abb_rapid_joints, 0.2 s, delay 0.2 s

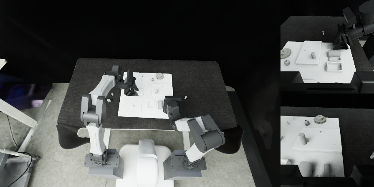R joints 21 94 25 39 17 9, 360 -156 21, 88 3 -47, 3 -100 0, 35. L joints -9 116 92 -50 61 71, 400 58 121, 0 -88 -47, -100 -1 1, 35. Camera -122 18 969, 52 2 -85, 3 -100 -1
T_ROB_R: MoveAbsJ [20.8,93.7,25.1,39.3,16.7,9.4], vmax, fine, tool0;
T_ROB_R: g_MoveTo 35.2;
T_ROB_L: MoveAbsJ [-8.8,115.9,92.0,-49.7,60.7,71.1], vmax, fine, tool0;
T_ROB_L: g_MoveTo 34.8;

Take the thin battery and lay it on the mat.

T_ROB_R: g_MoveTo 1.0;
T_ROB_L: g_MoveTo 34.5;
